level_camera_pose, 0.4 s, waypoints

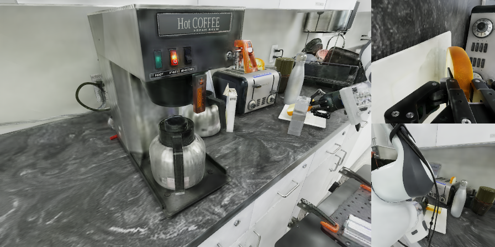R 513 354 755, -68 52 52, -40 -85 34, 14. Camera 418, -1 48 88, 100 3 0
R628588439432552552460415534014

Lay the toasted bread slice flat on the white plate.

R631589442434554553458416534000
